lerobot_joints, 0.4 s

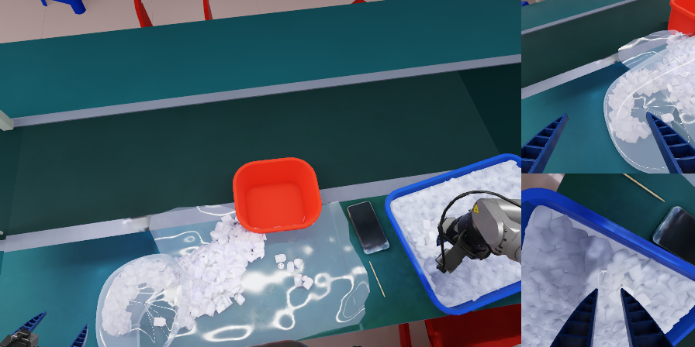R joints -61 -102 84 -78 67 -60 -50, 292 -573 149, -1 -1 -100, 80 60 -1, 28. L joints 31 25 56 -124 -88 -77 -35, 251 418 207, 76 -31 -57, -40 -92 -4, 102. Camera 142 -36 1115, 42 -7 -90, -16 -99 0
{"right_j1.pos": -61.4, "right_j2.pos": -101.6, "right_j3.pos": 84.3, "right_j4.pos": -77.9, "right_j5.pos": 67.5, "right_j6.pos": -59.7, "right_j7.pos": -49.9, "right_grip.pos": 27, "left_j1.pos": 30.8, "left_j2.pos": 24.7, "left_j3.pos": 55.9, "left_j4.pos": -124.0, "left_j5.pos": -87.8, "left_j6.pos": -76.8, "left_j7.pos": -34.6, "left_grip.pos": 100}

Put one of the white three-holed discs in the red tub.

{"right_j1.pos": -63.7, "right_j2.pos": -104.0, "right_j3.pos": 83.1, "right_j4.pos": -84.2, "right_j5.pos": 69.4, "right_j6.pos": -61.2, "right_j7.pos": -48.9, "right_grip.pos": 23, "left_j1.pos": 30.8, "left_j2.pos": 24.7, "left_j3.pos": 55.9, "left_j4.pos": -124.0, "left_j5.pos": -87.8, "left_j6.pos": -76.8, "left_j7.pos": -34.6, "left_grip.pos": 100}
